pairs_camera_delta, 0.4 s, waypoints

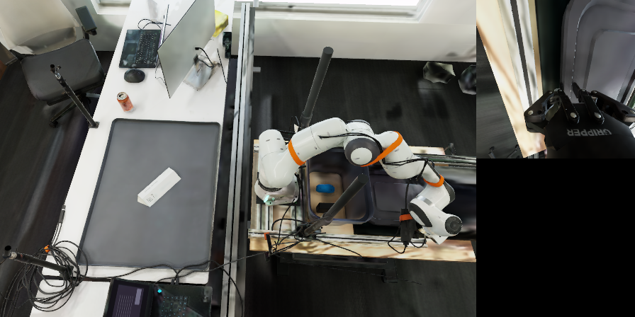R 800 310 1457, 2 19 98, 7 -98 18, 29. Camera 1463, 0 -46 -89

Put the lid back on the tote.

position x=+21 y=-85 z=-162 rotation rx=+2.9 ry=-1.0 rz=-2.0 grip=-29
